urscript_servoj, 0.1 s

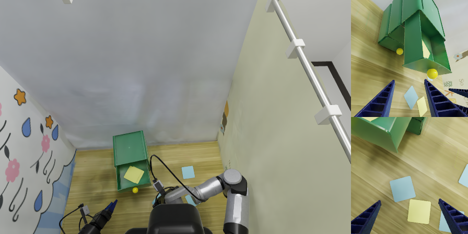R joints -76 -33 77 -133 -45 87 -11, 258 31 168, 35 28 -90, 60 -80 -2, 96. L joints 67 72 3 -134 53 -21 43, 226 293 198, 83 -35 -43, 13 -64 76, 51. Camera 67 -22 1368, 49 -2 -87, -3 -100 0
servoj([-1.3197, -0.5832, 1.3516, -2.3146, -0.7769, 1.5221, -0.1958]) # right
rq_move(18) # right
servoj([1.1725, 1.2629, 0.0535, -2.3442, 0.9199, -0.3663, 0.7509]) # left
rq_move(129) # left

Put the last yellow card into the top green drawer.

servoj([-1.2558, -0.5954, 1.4270, -2.3257, -0.6691, 1.5100, -0.1524]) # right
rq_move(16) # right
rq_move(127) # left
